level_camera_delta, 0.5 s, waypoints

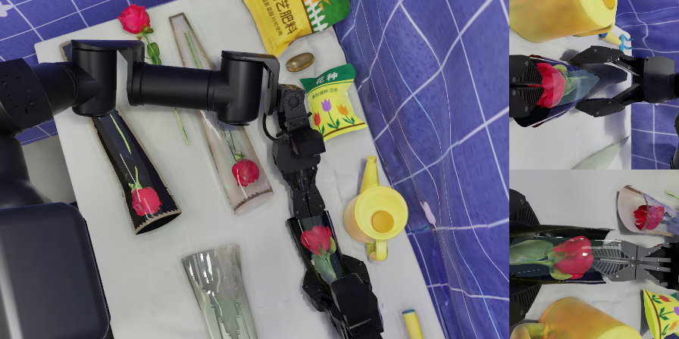R 140 1085 15, -23 79 57, 93 0 37, 64. L 110 1075 101, 24 48 -84, -96 -1 -28, 2. Camera 1106, 0 98 19, 100 0 0

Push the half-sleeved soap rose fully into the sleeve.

R500500500500501500491 L481486540499502500499
